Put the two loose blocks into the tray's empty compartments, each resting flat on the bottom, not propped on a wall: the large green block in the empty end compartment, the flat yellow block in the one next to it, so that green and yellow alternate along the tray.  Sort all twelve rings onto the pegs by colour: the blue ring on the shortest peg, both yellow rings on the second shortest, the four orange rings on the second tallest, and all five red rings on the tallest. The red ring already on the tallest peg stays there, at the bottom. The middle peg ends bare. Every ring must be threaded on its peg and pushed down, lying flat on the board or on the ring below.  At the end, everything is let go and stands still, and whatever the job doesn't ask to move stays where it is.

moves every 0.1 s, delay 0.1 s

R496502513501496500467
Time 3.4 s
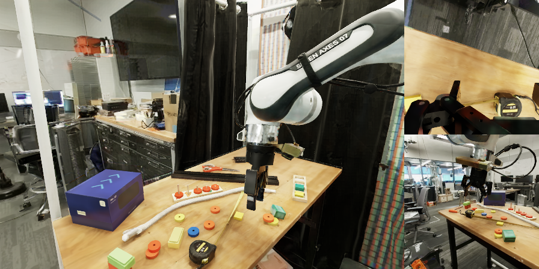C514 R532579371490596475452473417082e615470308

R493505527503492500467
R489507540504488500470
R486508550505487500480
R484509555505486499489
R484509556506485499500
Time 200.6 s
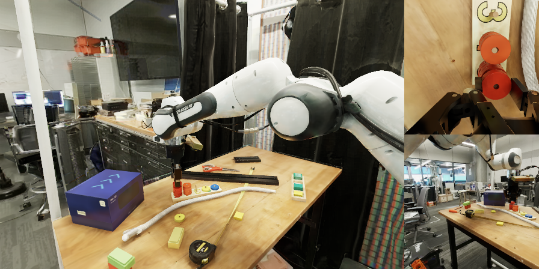C514 R470596441501600500524500403035e553508357

R500503500
R499502500
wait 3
R501502499
R502505497
R502505497
R502504497
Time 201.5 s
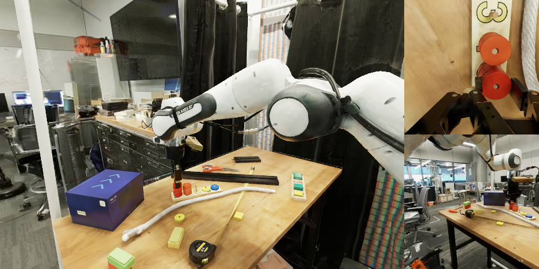C514 R470597441501600500524499403035e553509358

R502503497500500501515
R502503497500500501515
R501498498500500501515
R501492498500500501507
R502480491
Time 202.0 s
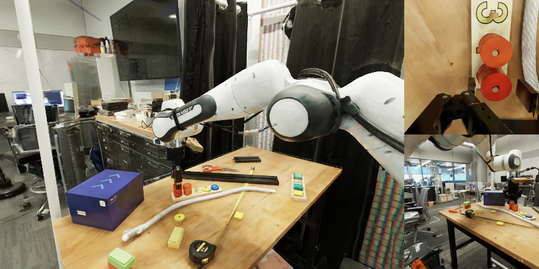C514 R470598441501600500524499403050e554508357

R503471484
R505474470
R508481458
R510489450499499500500
R512495448
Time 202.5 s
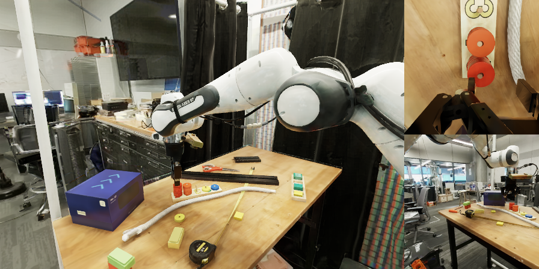C514 R470592433500600499525499403050e556501353

R514497448
R516497450
R515496464
R514500469
R513503474
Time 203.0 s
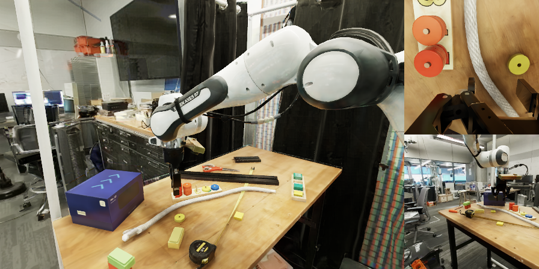C514 R472592418500600498526498403050e560492345

R511506476
R510508479502500499500
R508507483
R507505487
R506504490
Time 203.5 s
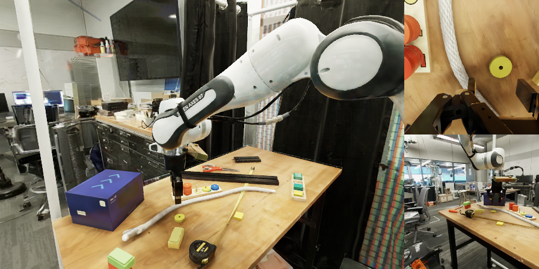C514 R474596410500600498526498403050e562489342

R505503492
R505502492
R504502492
R504501493
R504499495
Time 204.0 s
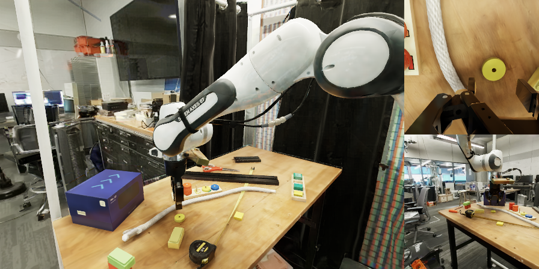C514 R474599407500600498526498403050e562488341

R503497498
R503495499
R503495500
R503495500
R502496500
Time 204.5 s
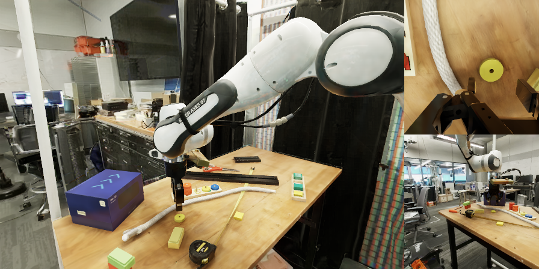C514 R475599407500600499526499403050e563488340

R501497499
hold
hold
hold
hold
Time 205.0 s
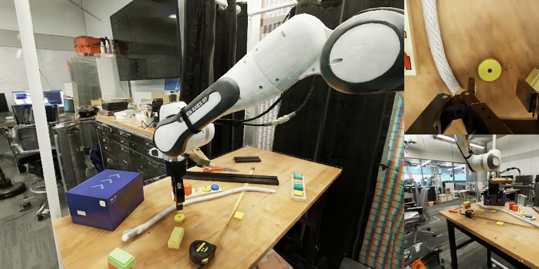C514 R475598406500600500526500403050e563487340

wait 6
R500511501
R499519501
R499524500
R499526500
R498523500
R498519500
R497515500
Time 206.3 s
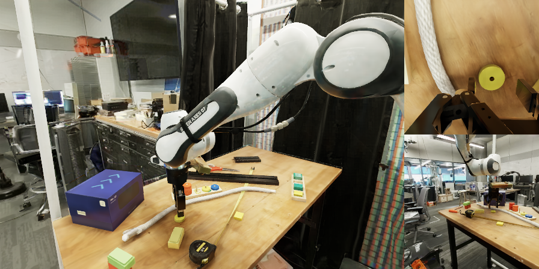C514 R475606406501600500526500403050e562489341

R497510500
R497510500
R497510500
R498509499
R498509499
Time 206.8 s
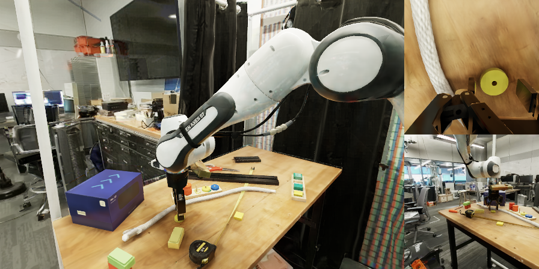C514 R475608407501600500526500403050e561490341

R498508499
R497507499
R497506499
R497505499
R497505499
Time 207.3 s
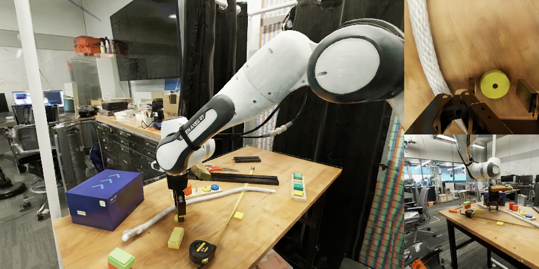C514 R475610407501600500526500403050e560490342

R497504499
R497504499
R497502499499499501471
R498501500499499501471
R498500500499499501474
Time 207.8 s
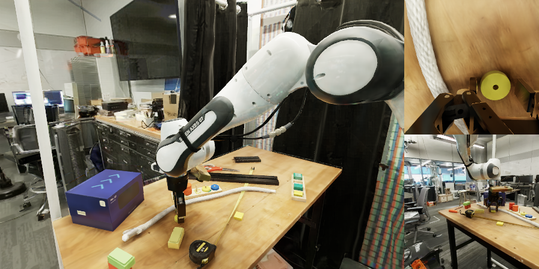C514 R475611406501600500526500403038e560491342

R498499500499499501484
R498499500499499501486
R499499500499499501486
R499499500499500501486
hold
